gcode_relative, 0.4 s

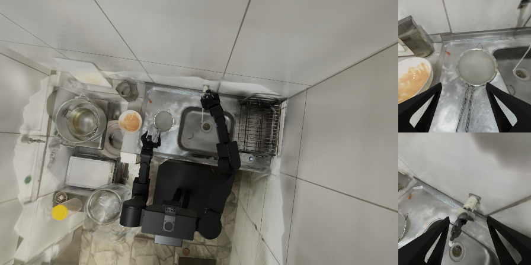R 729 -88 248, 65 39 -65, 52 -85 1, 70. L 438 241 127, 87 0 -50, -4 -100 -6, 85. Camera 410 -85 1566, 6 1 -100, 16 -99 0

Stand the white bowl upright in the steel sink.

T1 G91 G1 X-85.8 Y-46.1 Z1.7 A-0.4 B0.8 C-3.2 S67.6
T2 G91 G1 X-1.2 Y77.5 Z-20.2 A14.4 B21.5 C-0.2 S39.6
